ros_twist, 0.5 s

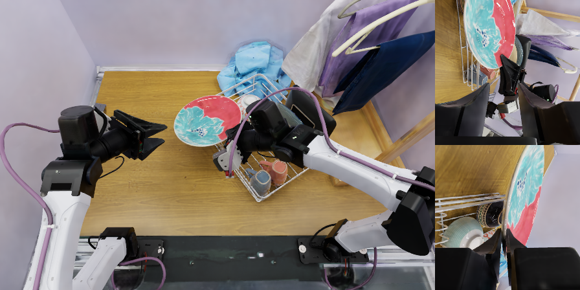R 298 6 195, 33 71 -63, 44 47 76, 6. L 245 187 290, 71 -53 -45, 37 -26 89, 41. Camera -111 42 853, 49 -1 -87, -1 -100 0

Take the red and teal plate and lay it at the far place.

right_twist: {linear: {x: 0.014, y: 0.012, z: 0.041}, angular: {x: 0.12, y: -0.13, z: 0.02}}
right_gripper: {position: 0.000}
left_twist: {linear: {x: 0.000, y: 0.000, z: 0.000}, angular: {x: 0.00, y: 0.00, z: 0.00}}
left_gripper: {position: 0.040}
